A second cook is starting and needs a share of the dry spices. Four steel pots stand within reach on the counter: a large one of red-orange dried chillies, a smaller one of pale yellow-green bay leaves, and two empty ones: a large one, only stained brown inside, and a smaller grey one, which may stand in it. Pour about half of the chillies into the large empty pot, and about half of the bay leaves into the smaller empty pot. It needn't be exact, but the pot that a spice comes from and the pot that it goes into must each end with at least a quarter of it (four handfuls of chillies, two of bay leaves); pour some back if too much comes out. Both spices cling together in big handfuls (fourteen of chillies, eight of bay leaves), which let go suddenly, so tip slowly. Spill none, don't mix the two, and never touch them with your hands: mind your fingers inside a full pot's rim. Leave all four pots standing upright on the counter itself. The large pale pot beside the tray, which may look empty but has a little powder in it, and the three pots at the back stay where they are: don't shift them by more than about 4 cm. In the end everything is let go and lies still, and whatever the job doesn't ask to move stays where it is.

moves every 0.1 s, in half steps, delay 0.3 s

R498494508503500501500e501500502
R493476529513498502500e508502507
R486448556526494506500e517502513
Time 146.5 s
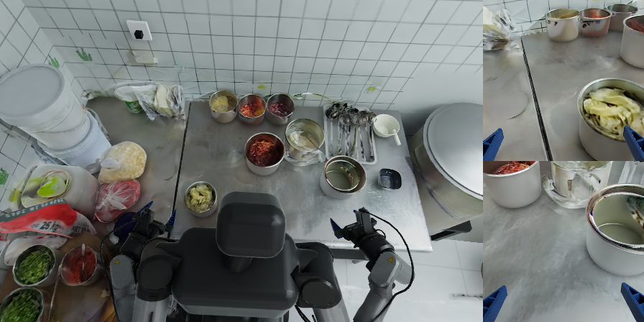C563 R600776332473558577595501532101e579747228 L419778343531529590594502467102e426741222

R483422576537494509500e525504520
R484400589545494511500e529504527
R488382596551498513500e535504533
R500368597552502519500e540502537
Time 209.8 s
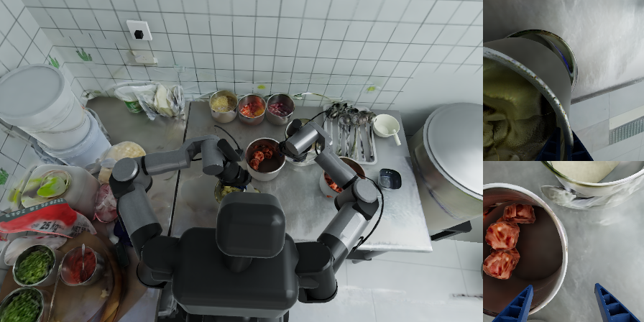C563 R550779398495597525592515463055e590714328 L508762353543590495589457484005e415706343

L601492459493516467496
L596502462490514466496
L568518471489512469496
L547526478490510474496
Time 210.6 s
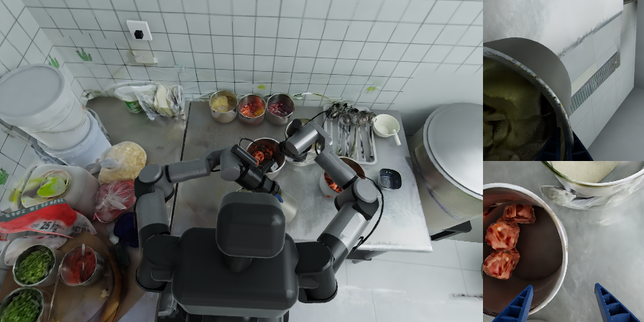C563 R550779398495597525592515463055e590714328 L539764340571566475561425475005e426724344

L506488499
L504488500
L505490502
L505490502
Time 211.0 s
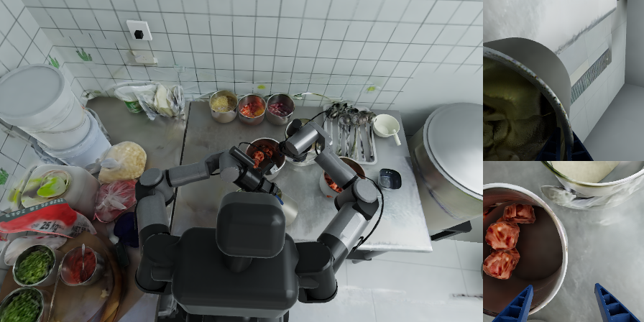C563 R550779398495597525592515463055e590714328 L539766340572564474560423476005e426728343

L503492501
L502494499
hold
hold
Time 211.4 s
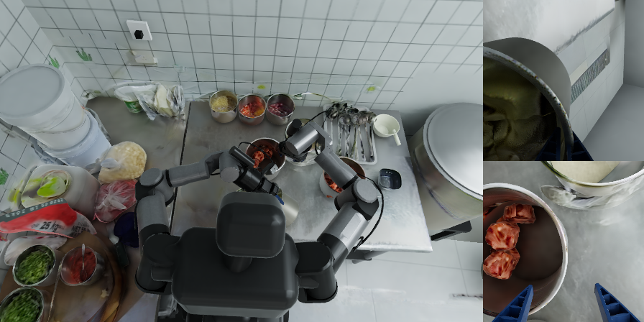C563 R550779398495597525592515463055e590714328 L539765340573563474559423477005e426728343

hold
L492494507499500494496
L484490509498500488496
L483492510492500482496
L483494507490500478496
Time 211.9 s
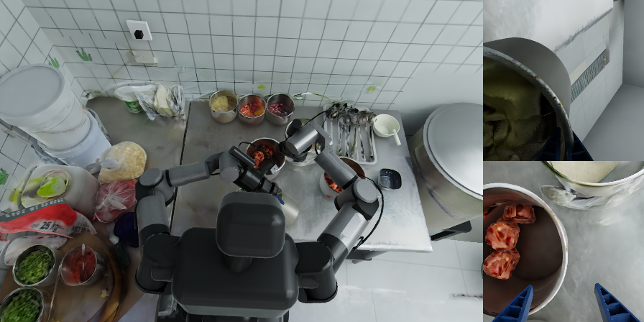C563 R550779398495597525592515463055e590714328 L539764340574562473557421476005e425729342

L484496509490498478496
L483496507490498478496
L482498505488498479496
L482498505489500481496
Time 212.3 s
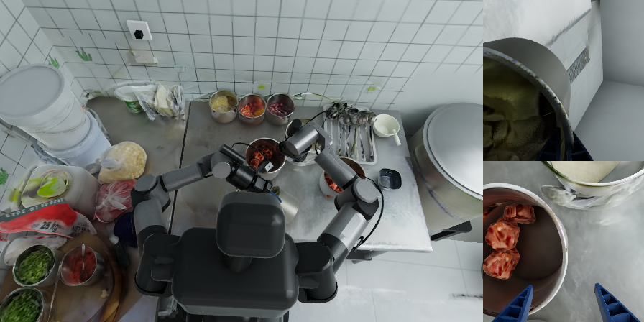C563 R550779398495597525592515463055e590714328 L536762342582549470545413480005e420735337

L484498504490500483496
L484496504491500484496
L482500505491500484496
L484500504491500484496
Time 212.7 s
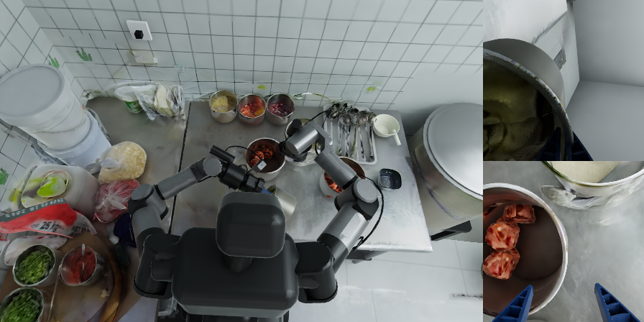C563 R550779398495597525592515463055e590714328 L532761344588535468532406486005e417742332

L483500503491500484496
L483498503492500486496
L481498504492500486496
L481498504493502483496
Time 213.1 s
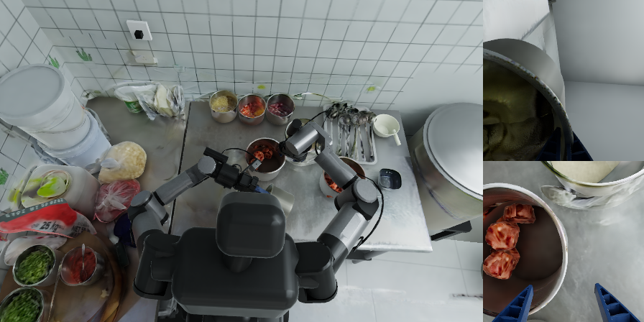C563 R550779398495597525592515463055e590714328 L529761345591523467521403490005e416747328

L483500503491502484496
L483500503491500484496
L483500503493500483496
L481502504491500484496
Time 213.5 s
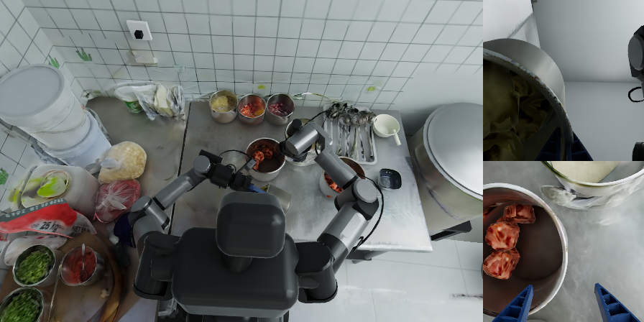C563 R550779398495597525592515463055e590714328 L525761347593511466510401495005e417751324

L478500506489502481496
L473498506490502478496
L472496507488500475496
L470498508487500473496
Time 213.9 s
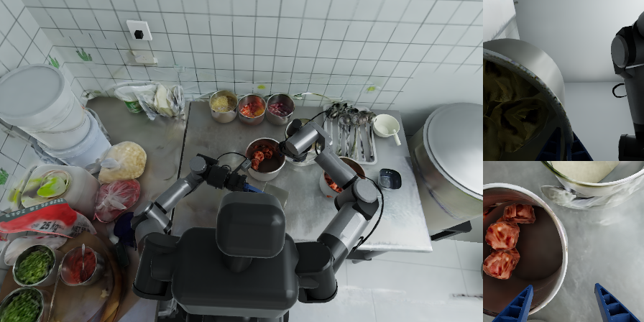C563 R550779398495597525592515463055e590714328 L521761348594500466499400499005e419754322

L504500495498502501496
L539502480511502531496
L549494468519504538496
L544496468518504536496
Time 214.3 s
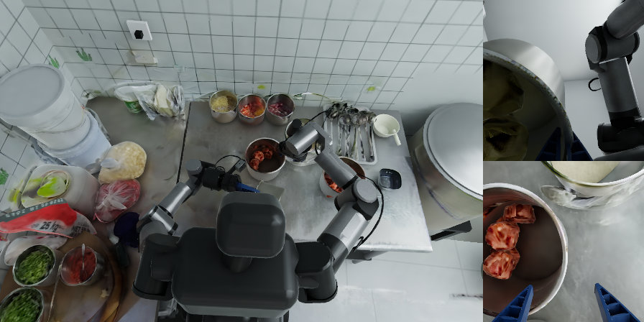C563 R550779398495597525592515463055e590714328 L517762351594488468489401505005e421755321

L543498471515504535496
L542500472515504535496
L541504475518504536496
L539508476519504538496
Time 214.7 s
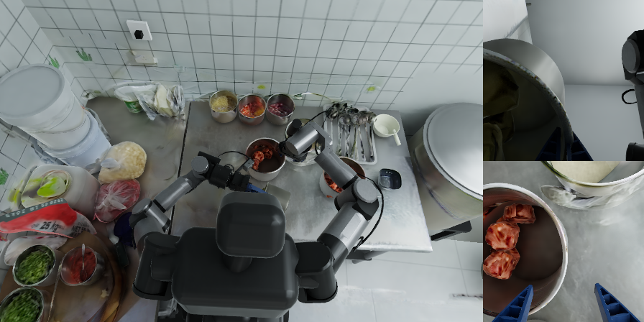C563 R550779398495597525592515463055e590714328 L527761347593518468517402494005e417749326

L539512476520504544496
L537516477521504550496
L530512483518506536496
L522510485512506521496
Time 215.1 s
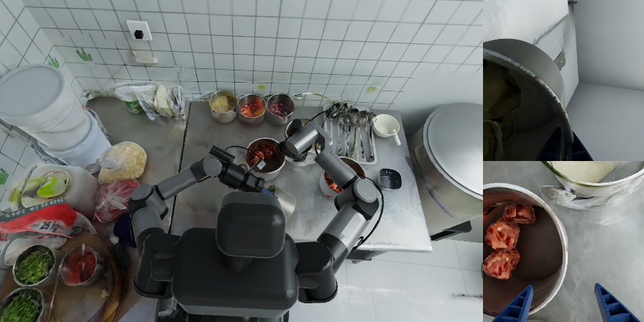C563 R550779398495597525592515463055e590714328 L536763342581551472548414483005e420736337

L508512493506502510496
L501506497
L499504498
L499504498
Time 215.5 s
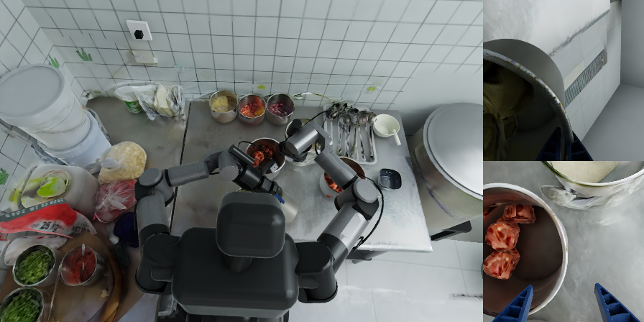C563 R550779398495597525592515463055e590714328 L540764340573563474558423476005e426727343

L499504498
hold
hold
hold
L491482505503496510496
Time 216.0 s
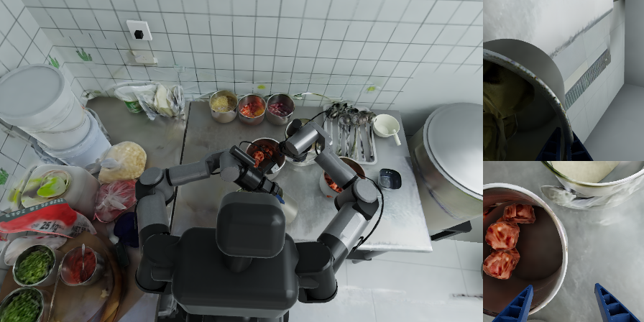C563 R550779398495597525592515463055e590714328 L540765340573564474559423475005e426725343

L485462511506492519496
L455458526511488528496
L427466537513486532496
L403486548512484533496
L396498547511482531496
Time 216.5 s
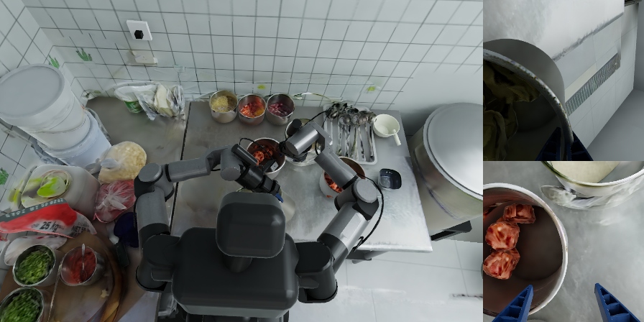C563 R550779398495597525592515463055e590714328 L535760342565573480569432477005e425718345

L389516544509482532496
L391526543508484530496
L393538542505482529496
L392546540504480528496
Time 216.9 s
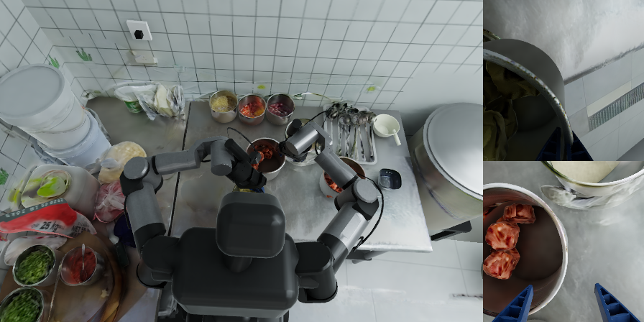C563 R550779398495597525592515463055e590714328 L514759351548587492585451482005e418707344

L395558534502480529496
L399568532502478531496
L408578524500478532496
L413586521500478532496
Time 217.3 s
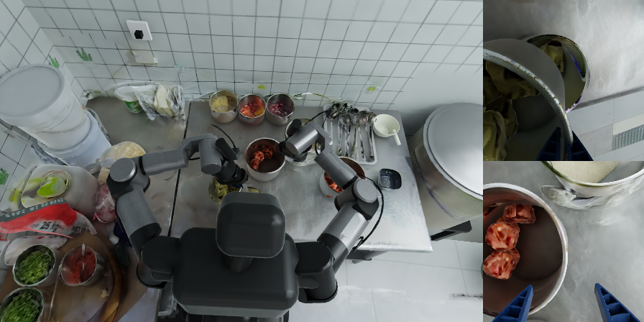C563 R550779398495597525592515463055e590714328 L493768359530595501595470493005e410704342

L426594515496480534496
L436598509495480535496
L454590503495484532496
L464582502496488530496
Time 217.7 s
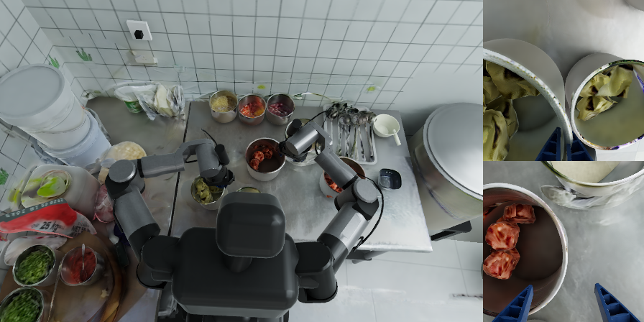C563 R550779398495597525592515463055e590714328 L477785364508600504599492508005e410707341

L479562500496494521496
L483546498497496515496
L488522500499498507496
L490508499
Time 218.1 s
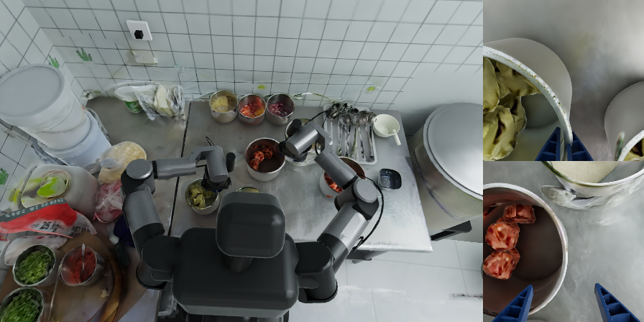C563 R550779398495597525592515463055e590714328 L470800364489599501598511517005e417713344

L491502500
L493502499
L494502501
L494502501
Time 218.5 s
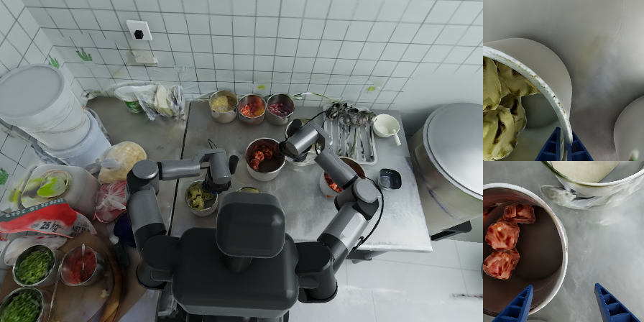C563 R550779398495597525592515463055e590714328 L470803364487599501598513518005e420715344

hold
hold
hold
hold
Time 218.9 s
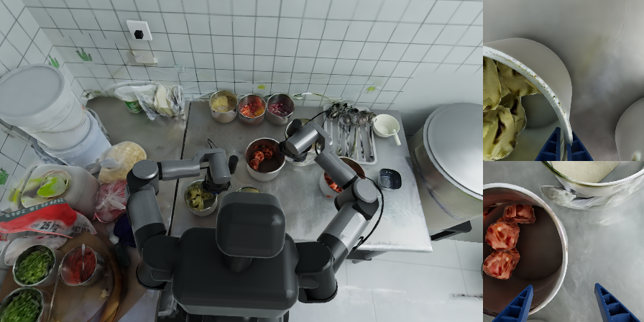C563 R550779398495597525592515463055e590714328 L469803364486599501597514518005e420715344

L500502500
L500506500
L499508498
L502508499
L502508499
L502506499498500501496
L502508499
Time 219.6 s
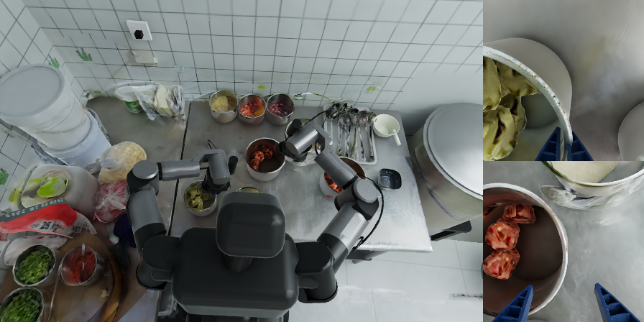C563 R550779398495597525592515463055e590714328 L468805364486599501597514518005e420716344

L503508498
L503506498
L502506499
L502508499
